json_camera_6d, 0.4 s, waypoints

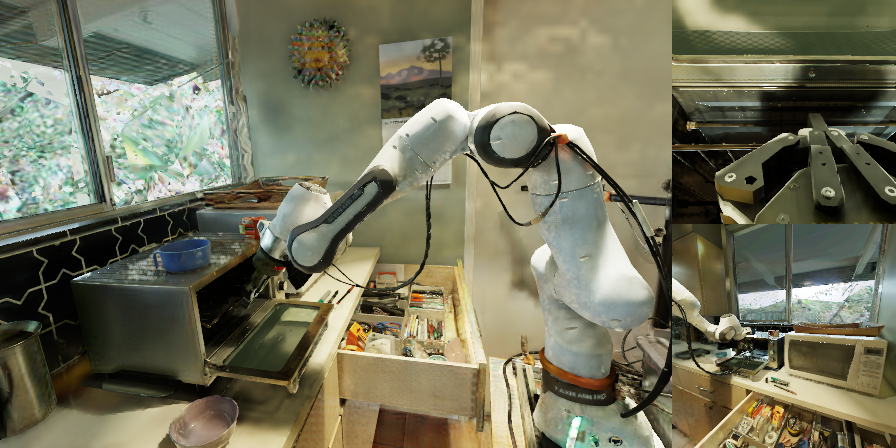R -224 195 870, -51 80 32, -24 22 -94, 0. Camera 508, -5 -97 -22
{"arm": {"position": [-0.224, 0.195, 0.870], "rotation": [0.829, 0.554, -0.080, -0.241, 0.224, -0.944], "gripper": 0.000}}

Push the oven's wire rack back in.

{"arm": {"position": [-0.233, 0.193, 0.869], "rotation": [0.825, 0.561, -0.073, -0.236, 0.224, -0.946], "gripper": 0.000}}
